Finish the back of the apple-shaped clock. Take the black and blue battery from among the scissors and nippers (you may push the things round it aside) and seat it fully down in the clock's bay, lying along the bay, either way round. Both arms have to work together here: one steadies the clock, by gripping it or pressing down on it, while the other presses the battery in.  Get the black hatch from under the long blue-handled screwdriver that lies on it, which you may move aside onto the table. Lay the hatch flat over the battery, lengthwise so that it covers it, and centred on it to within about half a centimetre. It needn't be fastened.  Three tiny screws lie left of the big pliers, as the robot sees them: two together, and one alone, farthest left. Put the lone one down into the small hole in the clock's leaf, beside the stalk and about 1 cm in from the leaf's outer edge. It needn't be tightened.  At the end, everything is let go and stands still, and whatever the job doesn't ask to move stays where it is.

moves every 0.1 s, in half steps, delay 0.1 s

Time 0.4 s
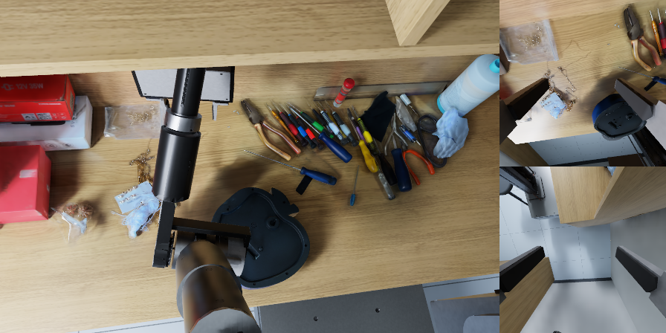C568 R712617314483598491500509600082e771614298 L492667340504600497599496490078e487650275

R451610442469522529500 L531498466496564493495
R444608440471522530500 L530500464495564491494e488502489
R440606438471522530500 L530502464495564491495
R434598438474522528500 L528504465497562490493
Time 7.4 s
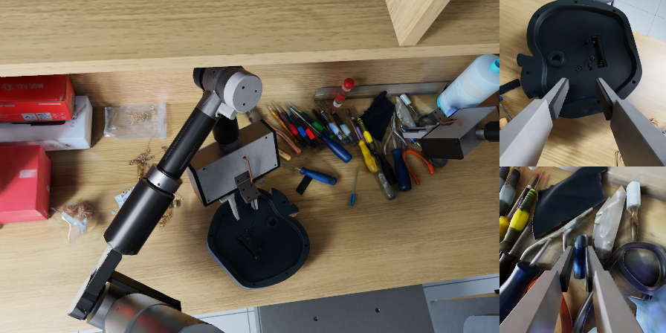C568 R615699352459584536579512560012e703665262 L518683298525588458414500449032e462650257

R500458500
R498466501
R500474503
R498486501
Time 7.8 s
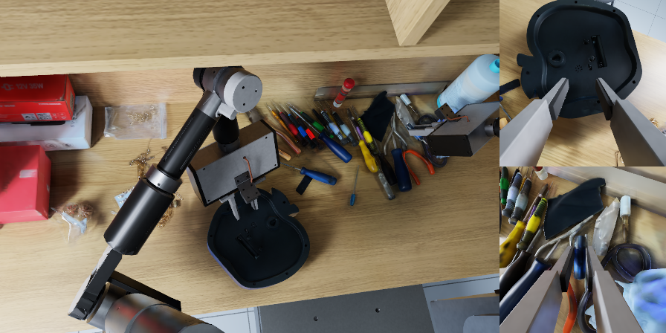C568 R616693351460584536579512561012e702665264 L518683298525588458414500449032e462650257

R498496501
hold
hold
R498514501503500495500
R497530500508500488500
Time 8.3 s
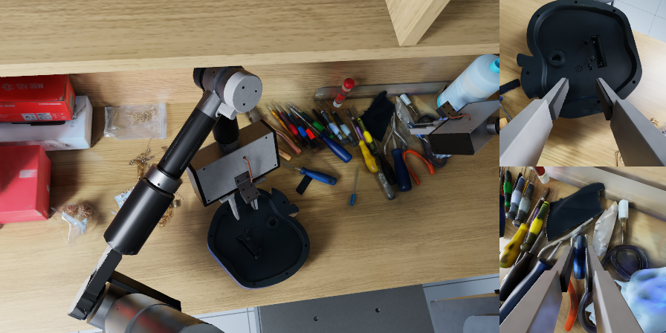C568 R616692352460584537579511560012e702665264 L518683298525588458414500449032e462650257

R496534498511500488500
R496536498509500489500
R497526497505500493500
R499516498
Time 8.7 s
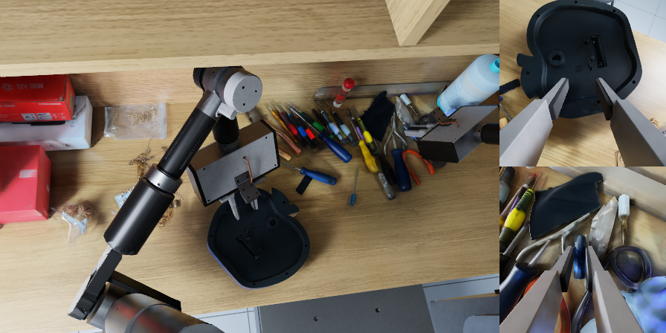C568 R616698352467584543580500560012e701665263 L518683298525588458414500449032e462650257

R500510500
R500506500
R500502500500500500514
R500500500500500500505
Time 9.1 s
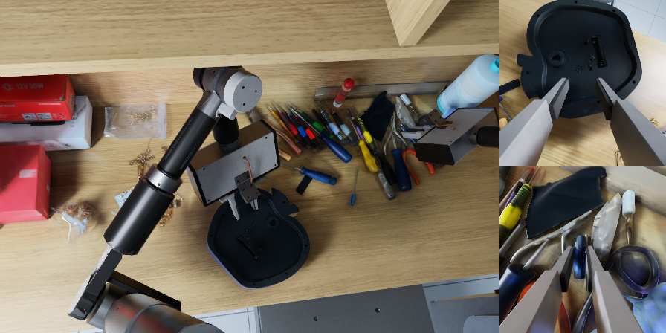C568 R615699353467584544580500560017e701665262 L518683298525588458414500449032e462650257

R500500500500500500495
hold
hold
hold
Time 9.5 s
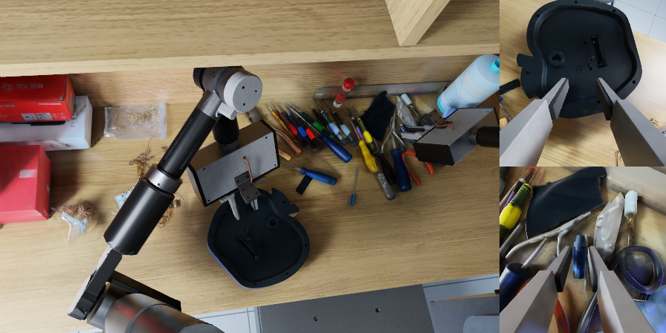C568 R615699353467584544580500560018e701665262 L518683298525588458414500449032e462650257

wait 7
R500498500500500500491
R500498500500500500491
hold
hold
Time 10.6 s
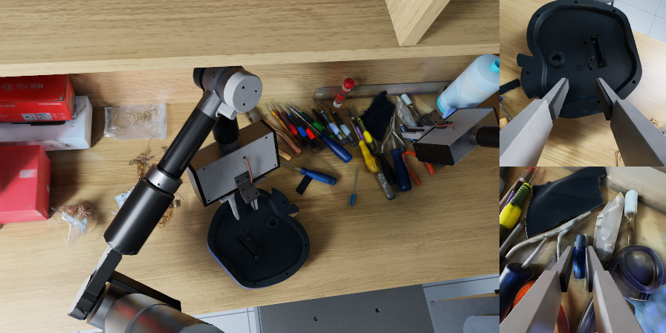C568 R615699353467584544580500560013e701665262 L518683298525588458414500449032e462650257

R500488500
R500476500500500500504
R500464500
R500456500
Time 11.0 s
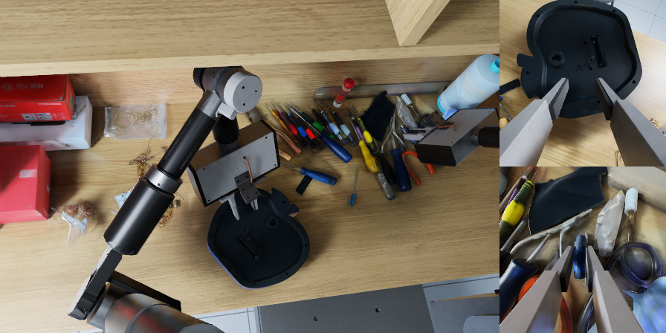C568 R615697351468585543579499561013e701665263 L518683298525588458414500449032e462650257

R498464501
R498476504
R500488503
hold
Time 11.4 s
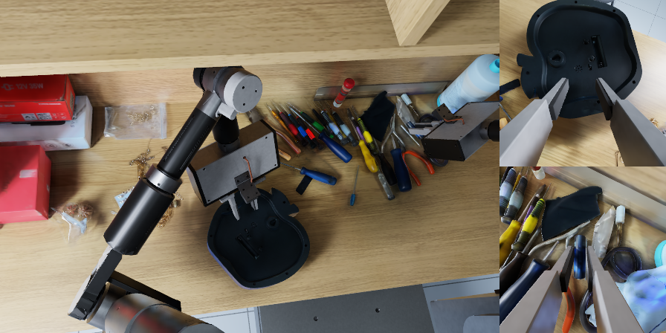C568 R615691351468585543579499561013e699665265 L518683298525588458414500449032e462650257

hold
hold
R492482494
R484462487
R451464463495498504500
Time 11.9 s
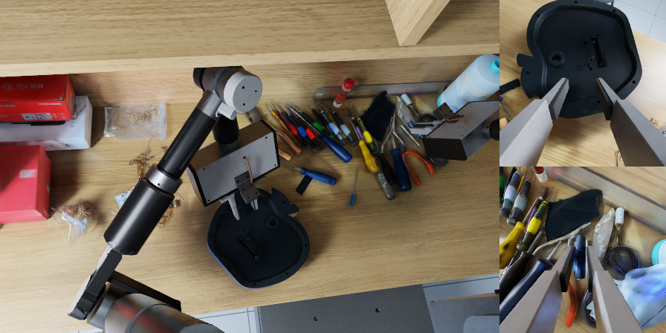C568 R614688350468585542579499561013e697665265 L518683298525588458414500449032e462650257

R418472441492498509500
R402482428491498511500
R396488423491498511500
R393492420489496512500e449496480
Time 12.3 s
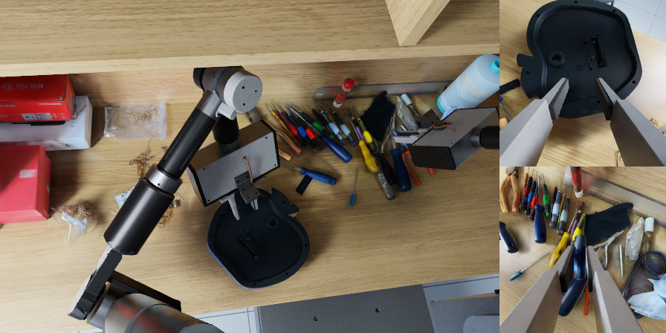C568 R598682339463584538579507561012e687664263 L518683298525588458414500449032e462650257

R396492420489496512500e456494488
R397492422491498511500
R396492420491498511500
R395492419489496512500e455490491
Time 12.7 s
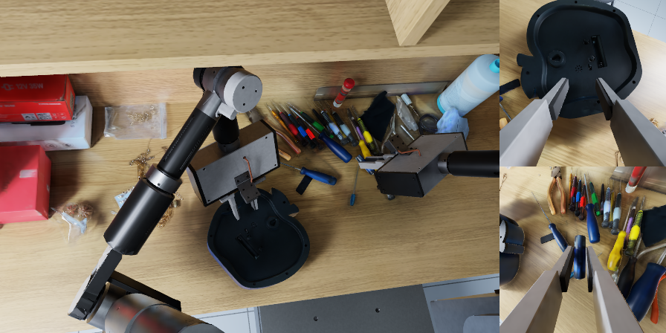C568 R576681323455584531577519561012e676663259 L518683298525588458414500449032e462650257

R396490420489496512500e460488502
R399492423491496511500
R399492421491498511500
R397492419491498511500e453482498 L502512499
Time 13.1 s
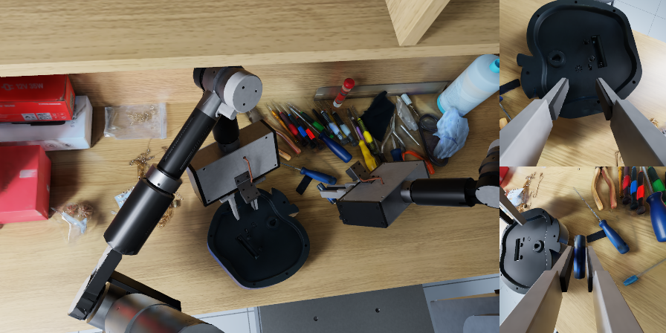C568 R554679306447582524574530560012e666660256 L518683298525588458414500449032e462650257

R399492421491496511500e458482515 L505524496
R403492425492496509500 L503522495
R405490428489498509500 L503518495
R419496438491498508500e468480540 L500512497
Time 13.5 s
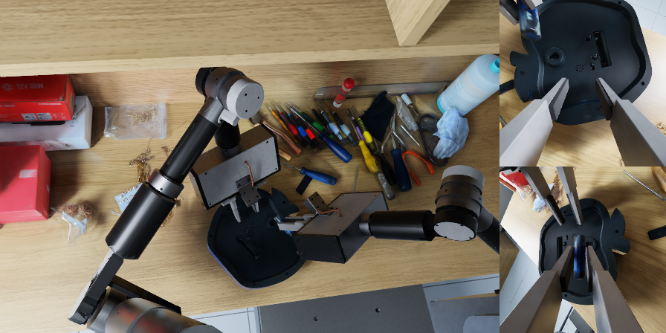C568 R533678290441579517570540559012e656656256 L519687298525588459414500449032e462651255

R434504453495498507500e488478615 L499508498
R466518484 L500506500
R489526509 L500504500
R495516504
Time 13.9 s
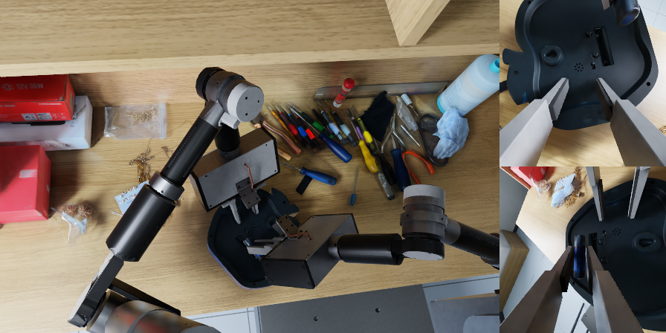C568 R521679281437577513568545558012e652652268 L519688297525588459414500449032e462651254

R500506500e499502490
Re499502490
hold
hold
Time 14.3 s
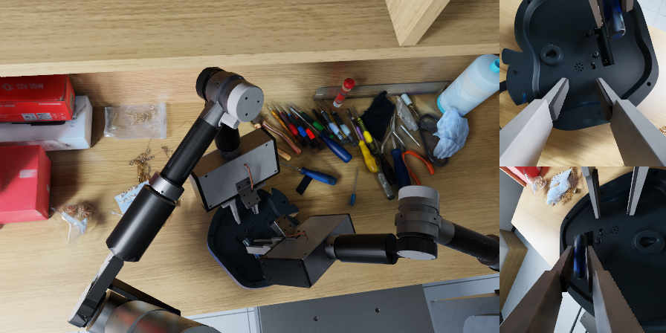C568 R521682282438577513568545558012e652652267 L519688297525588459414500449032e462651254

hold
R501506502 L500502500
R502514506
R501516504
R500514503e502506475 L500502500
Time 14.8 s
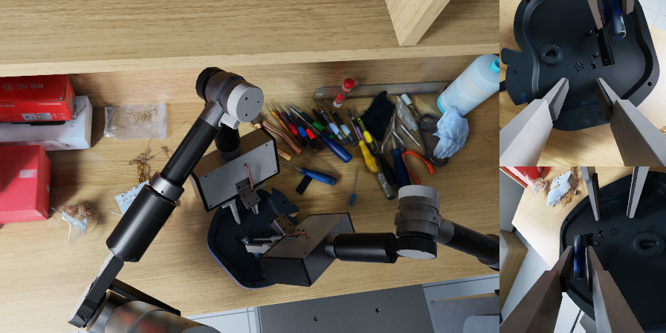C568 R521682282437577514568545558012e653653267 L519689297525588459414500449032e462651254

R498510501e498506470
R499508498
R500506500
hold
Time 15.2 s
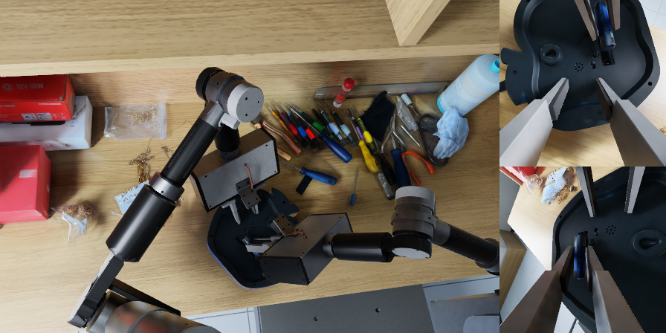C568 R521685283438577514568545558012e653653264 L519689297525588459414500449032e462651254

R500502500500498500514
R500500500500498500509e498502486
Re498502486
hold
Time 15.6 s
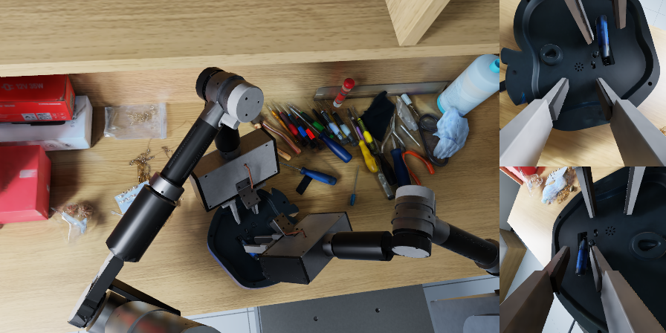C568 R521685283438577513567545559022e653654263 L519689297525588459414500449032e462651254

hold
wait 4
R502488499
R502476499
R514482483508504509487
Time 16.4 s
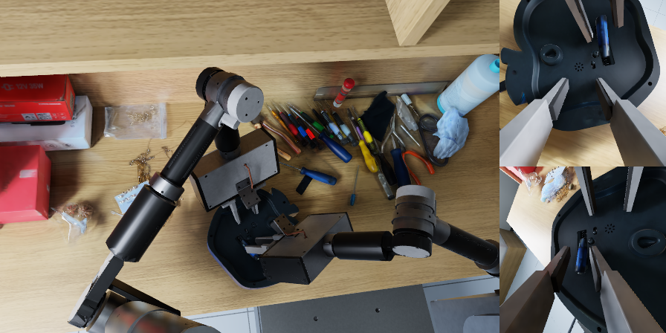C568 R522685283438577513568545559022e654654262 L519689297525588459414500449032e462651254

R528490471516508516487
R528506465519508516493
R522518476520510517500e555528407
R511524485511506509496e532516410
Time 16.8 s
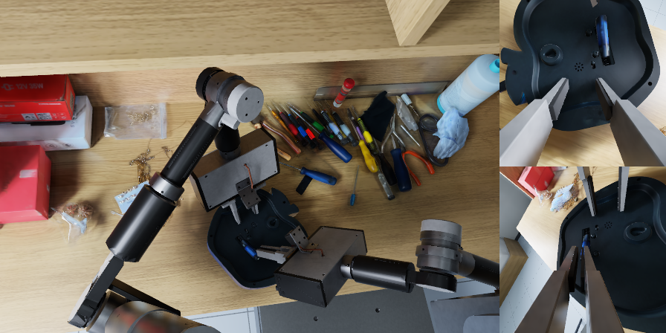C568 R525682279431567526566545560003e662658257 L519689297525588459414500449032e462651254

R506530492
R500514503
Re503500485
Re501500486
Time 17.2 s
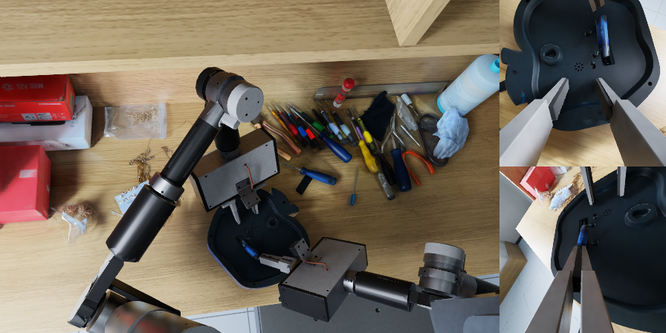C568 R526686277429565529566545560000e666660246 L519689297525588459414500449032e462651254

hold
hold
hold
R496498495
R492498494
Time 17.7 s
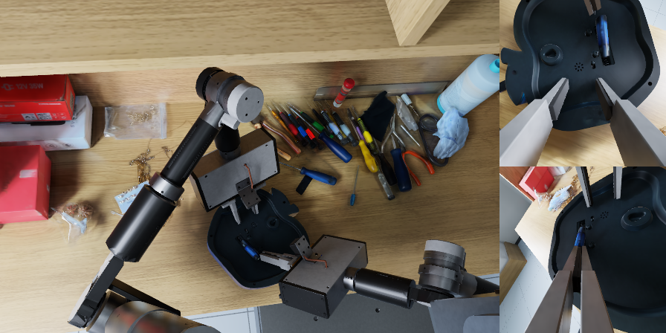C568 R526686278430565529566545560000e665660245 L519689297525588459414500449032e462651254

R489496493e490494464
R490496495e489492457
R495500494
hold
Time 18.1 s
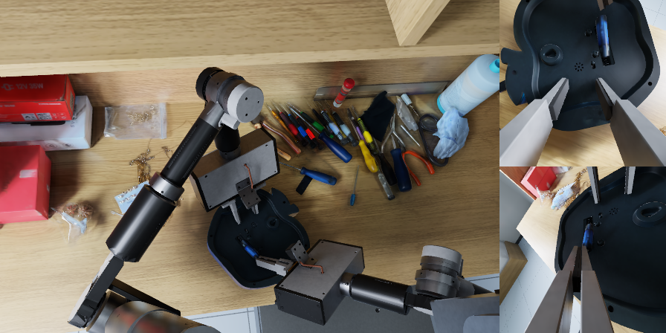C568 R524686276429565529566545560000e663659240 L519689297525588459414500449032e462651254

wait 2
R503502503 L502502499
R506502508 L500504500
R508502509
R506504508e506500479
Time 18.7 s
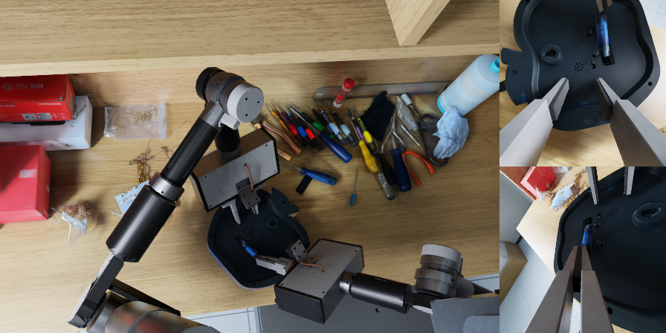C568 R525686276429565529566545560000e663659239 L519689297525588459414500449032e462651254

R501504507e499496477
R495502507
R494502508
R491502508
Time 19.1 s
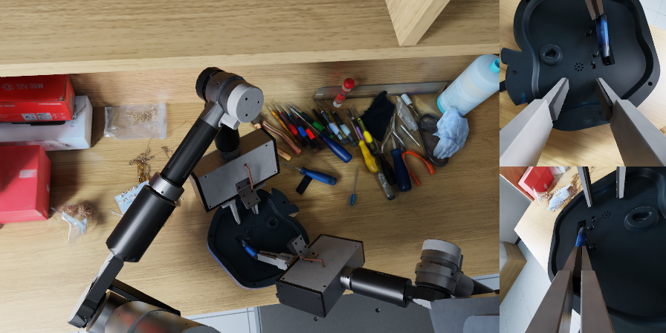C568 R525687278430565529566545560000e663659238 L519689297525588459414500449032e462651254

R492500509
R494500508e494496492
R495502504e498498488
R499502498
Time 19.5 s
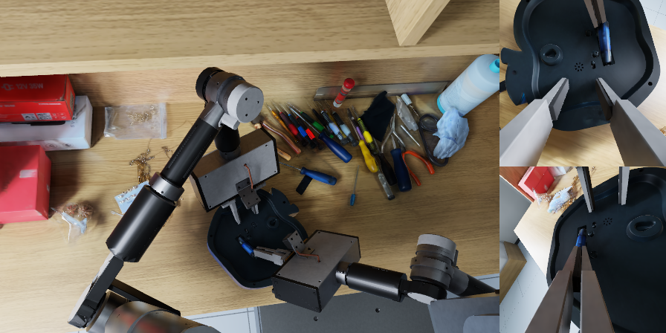C568 R524687280429565529566545560000e662658238 L519689297525588459414500449032e462651254

R502504499
R502504499
R502504499
hold
hold
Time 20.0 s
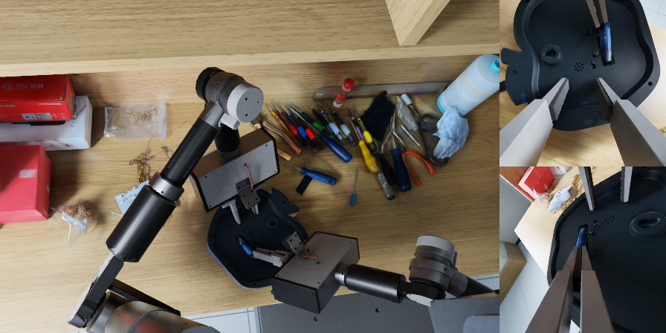C568 R523687280429565529566545560000e661658237 L519689297525588459414500449032e462651254

hold
R503490497
R506478495
R493484504
R476492515
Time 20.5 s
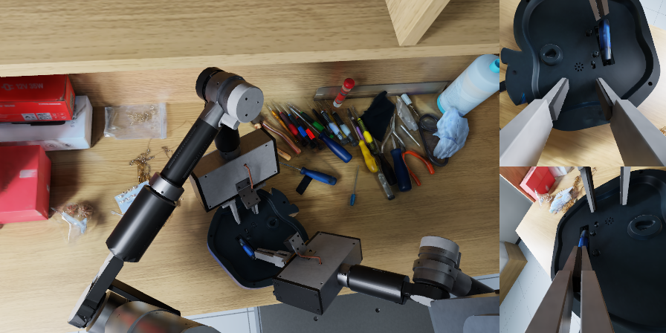C568 R524685279429565529566545560000e661658237 L519689297525588459414500449032e462651254

R481504511
R490510506
R497510503
hold
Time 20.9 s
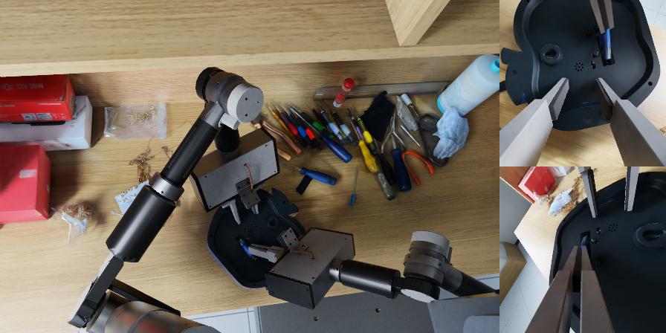C568 R521686281430565529566545560000e659657238 L519689297525588459414500449032e462651254

hold
hold
R499502498
R499504498
R499508498
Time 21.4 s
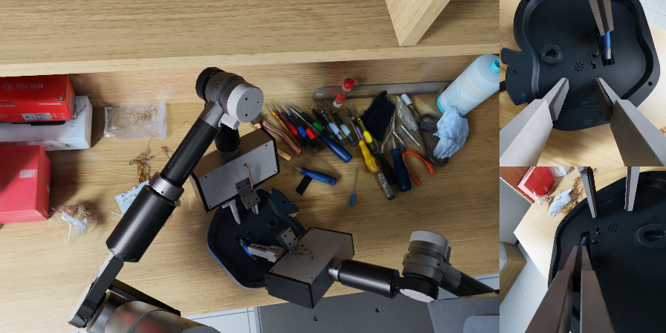C568 R521686282429565529566545560000e659657239 L519689297525588459414500449032e462651254

R500510500
R500510500
R500508500
R500508500
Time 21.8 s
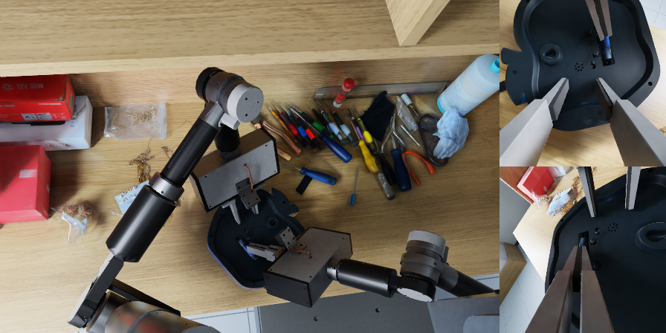C568 R520688282429564529566545560000e659657239 L519689297525588459414500449032e462651254

R500506500
R500506500
R500506500
R500506500
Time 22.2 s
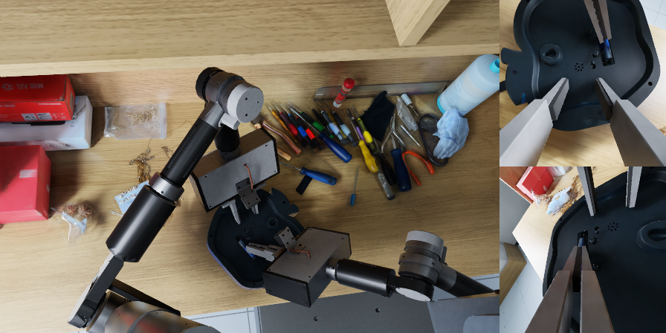C568 R520688282429564529566545560000e659657239 L519689297525588459414500449032e462651254

R500506500
R500508500
R502508499
R502506499
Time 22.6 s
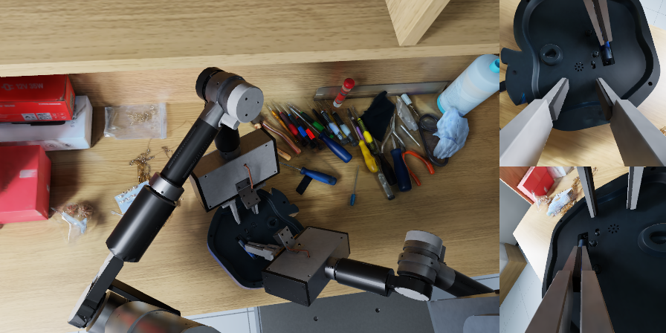C568 R520688283429563529565546560000e659657239 L519689297525588459414500449032e462651254

R500508500
R502508499
R500500500
hold
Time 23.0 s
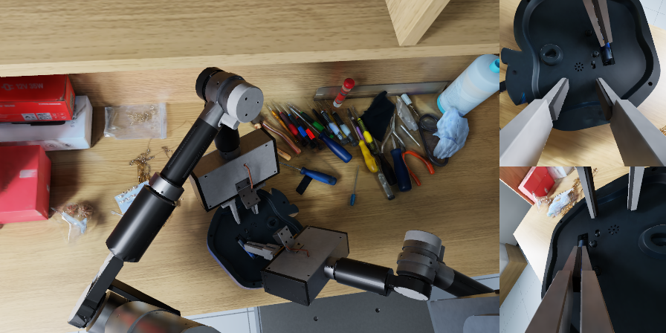C568 R519688283428563530565546560000e659657239 L518689297525588459414500449032e462651254

hold
R502504499
hold
R502494499
R502484499
R502470499
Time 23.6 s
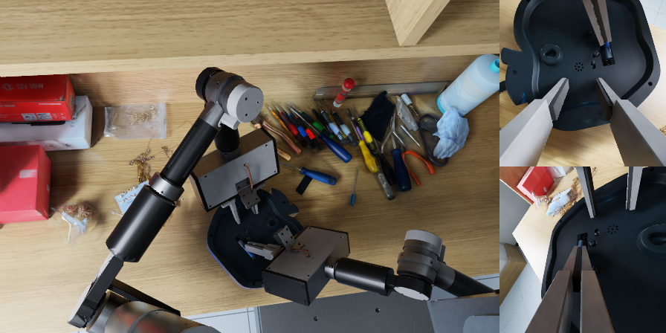C568 R520688283429564529566545560000e659657239 L518689297525588459414500449032e462651254

R500454500
R518456521521496503514
R539466543542492504507
R564480564556488498504
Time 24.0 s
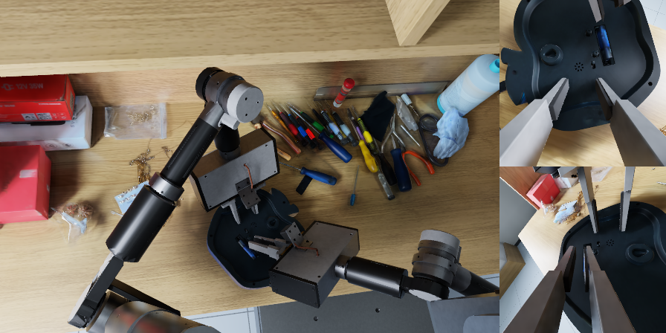C568 R523680285428560534564540566008e662658240 L518689297525588459414500449032e462651254

R576492574560484491505
R585500588549480477511e573522564
R591506596534478463509e554510580
R585510591509476455511
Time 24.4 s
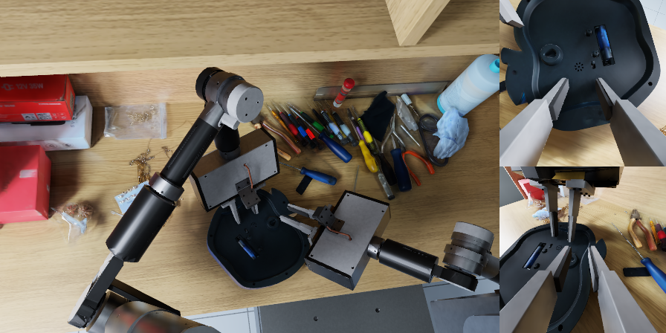C568 R539680300429555545555503583020e676663253 L518689297525588459414500449032e462651254

R579514588492474447508
R563508578480476451507
R550508565473478455506
R534516550475482464505
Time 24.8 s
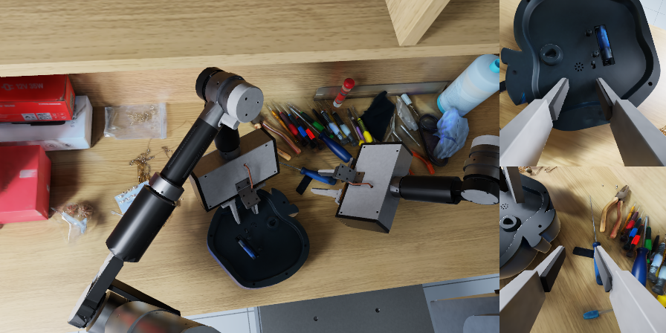C568 R556684316448581526537493593034e675659277 L518689297525588459414500449032e462651254

R522522539480486473500
R511524522491494486500
R502526509e510494521
R502518499e512498514
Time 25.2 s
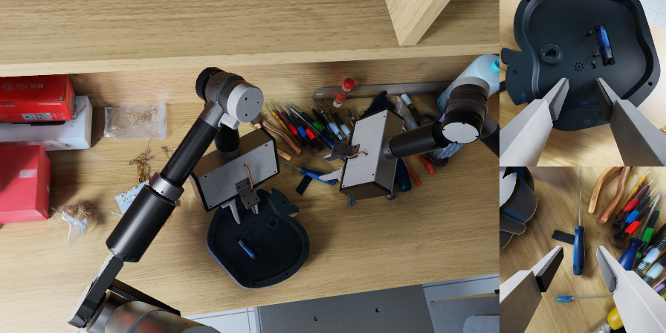C568 R560689323460591512528499596038e669652289 L518689297525588459414500449032e462651254

R503506500
hold
hold
R504514502499504498495
R507528502499510498495
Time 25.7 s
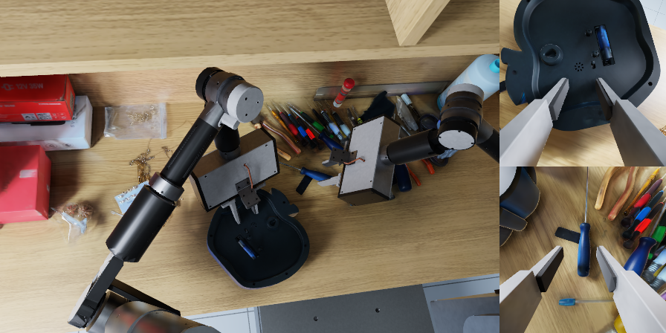C568 R560691322461591512528499596036e670652290 L518689297525588459414500449032e462651254

R504532502500508500500
R503534497
R503528500e511502504
R502520499e509500508
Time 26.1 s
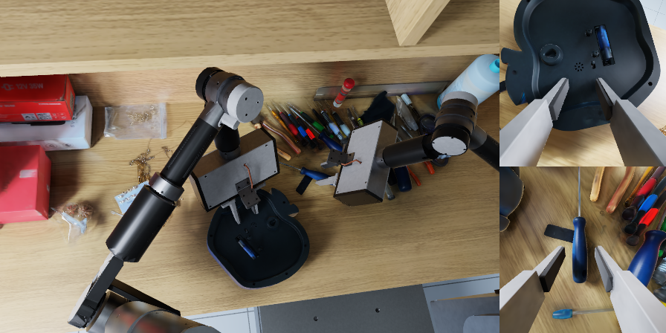C568 R560696323461591514533499595034e671654288 L518689297525588459414500449032e462651254

R501512502
R500506500
R500502500500500500466
R500500500500500500466
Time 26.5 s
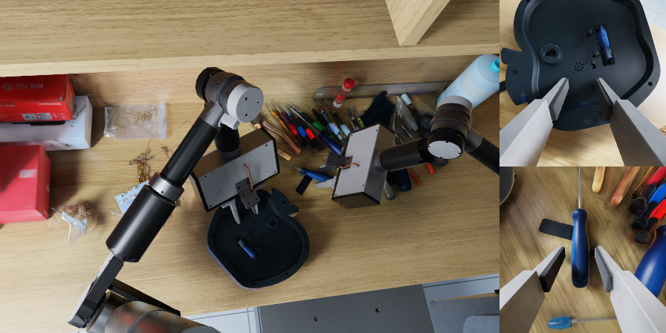C568 R561699323461591514533499595026e672654289 L518689297525588459414500449032e462651254

R500500500500500500482
R500500500500500500482
R500500500500500500482
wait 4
R500484500
R500466500
R500446500
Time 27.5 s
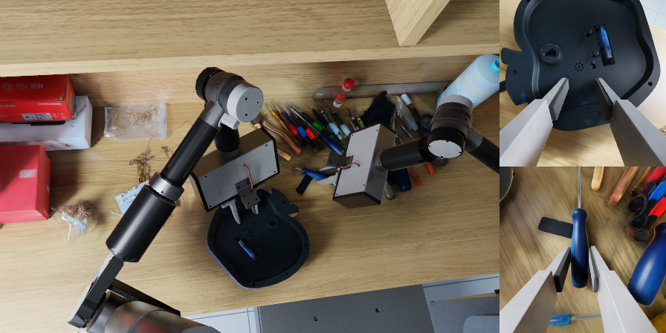C568 R561698323462592514533499595019e672653289 L518689297525588459414500449032e462651254

R498432501
R496446501
R496462501e496486527
R498482501e501490520
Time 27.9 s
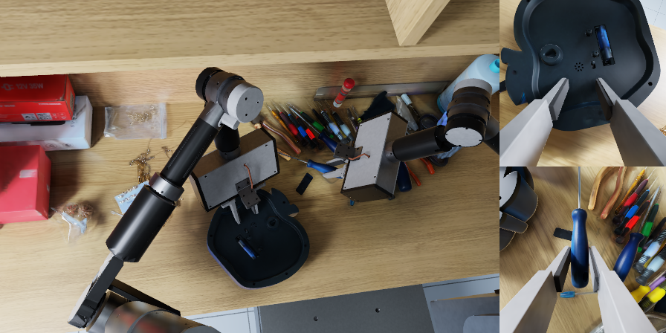C568 R561687322462591514533500594019e670651293 L518689297525588459414500449032e462651254

R501494504
hold
hold
R518500487496494508490 L503480500
R537500476494488515490 L504458502498498501500
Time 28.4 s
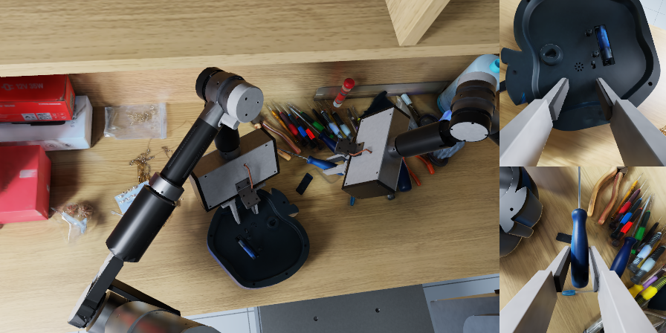C568 R561684322460591513532500595019e673651294 L518689297525588459414500449032e463651255

R573506462495478522490 L519464510497474515500
R601510452496472527490 L537476522496454527500
R621520448499472517490 L547482521495450531500
R624524448502472506490 L546486524496448532500
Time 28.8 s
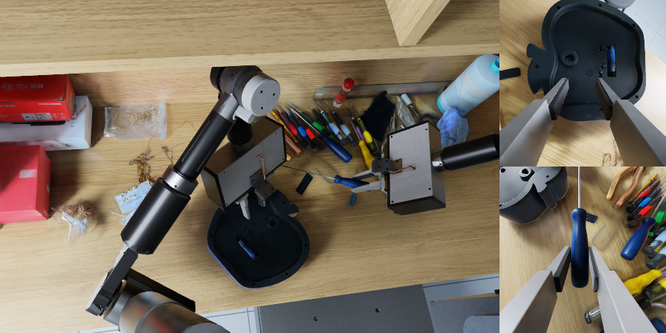C568 R577685313444583502513507599019e696658289 L523683299521590461430486430032e469653259

R617528453506474492490 L546490524497446531500
R614532458510476481490 L545492522497444531500
R591528468509480477490 L545496522499444530500
R572528476508486478490 L543498524500444528500
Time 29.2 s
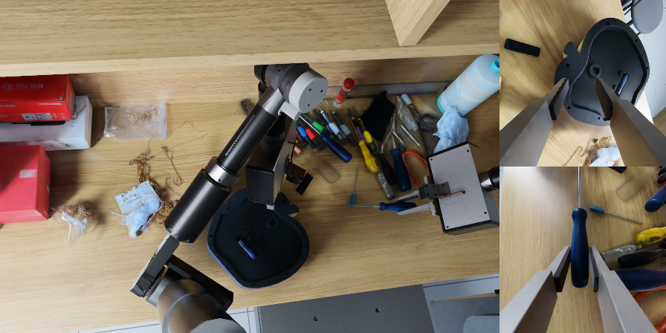C568 R601691303451587495495502600019e717658285 L532681304514593467471472409032e483656264

R537528487505492488490 L541500520502444527500
R515530496502496493490 L538502520505444527500
R506526498 L538506520505444527500
R502524499 L538508520505444525500
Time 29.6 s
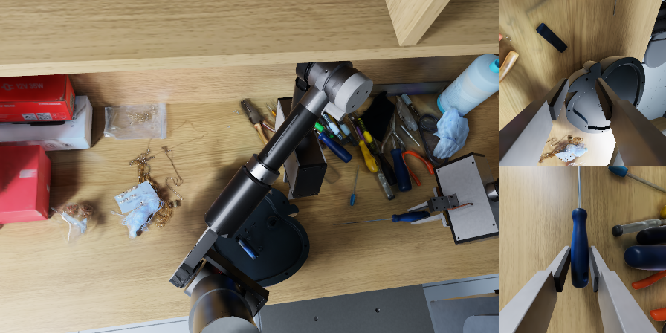C568 R608696301459591496489500599019e721657285 L540681310506596474520473406032e497657267

R500512500e499508480 L535512520507444523500
Re496508480 L534514521509442523500
R500500497498502501518 L530518520511444522500
R500500500500500500518 L529520515510446521500
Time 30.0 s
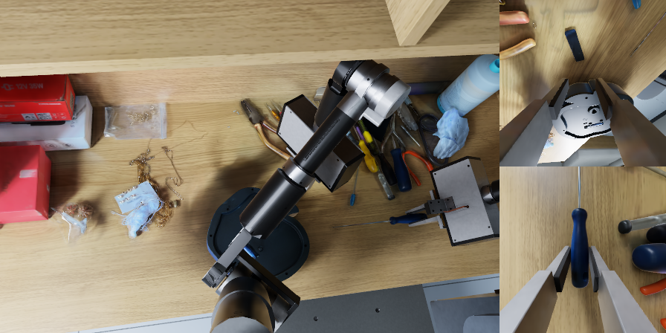C568 R609699300459591496488500599023e721658283 L546684315497598480563486424032e508658266

R500500500500500500508 L524524513510454518500
L520528512509464514500e510502497
R502484499 L510532505504482507500e489502499
R500468500 L501530502
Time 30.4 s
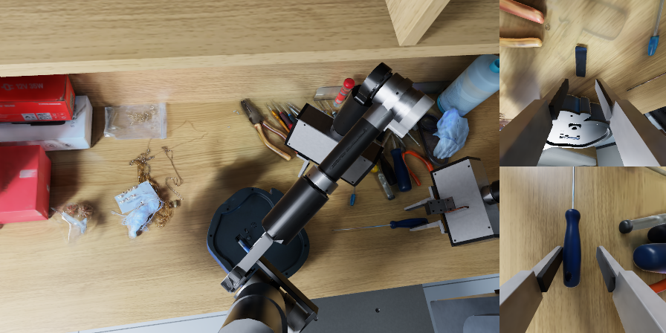C568 R609699300460591495489500599037e721658283 L552689317492599485585499447032e515659264

R514448504 L500518500
R531434508 L500504500
R537442510 Le482498510
R537458510e518494500 Le479498510
